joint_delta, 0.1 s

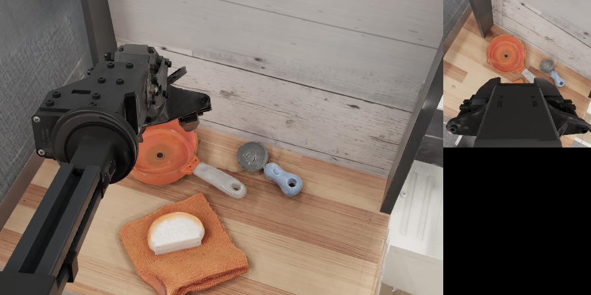R joints 14 -10 32 -1 37 -17, 312 80 156, 47 11 -87, 47 -87 15, 39. Camera -6 -95 616, 55 20 -81, 34 -94 0

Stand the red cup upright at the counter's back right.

R546561494489473505499
